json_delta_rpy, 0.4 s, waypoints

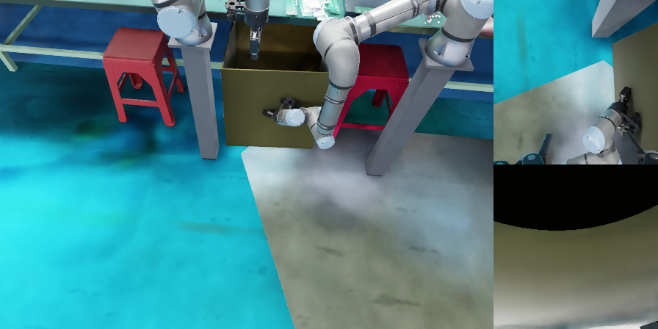R 105 135 254, 62 34 -71, -1 -90 -43, 87. L -125 223 832, 0 0 -100, 100 0 0, 67. Camera -1091 153 1555, 56 5 -83, 11 -99 1

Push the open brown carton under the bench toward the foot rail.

{"right": {"position": {"x": 6.4, "y": -2.1, "z": 0.2}, "rotation": {"roll": -0.2, "pitch": -0.2, "yaw": -0.1}}, "left": {"position": {"x": -0.1, "y": 0.0, "z": -4.4}, "rotation": {"roll": 0.1, "pitch": -0.1, "yaw": -0.1}}}
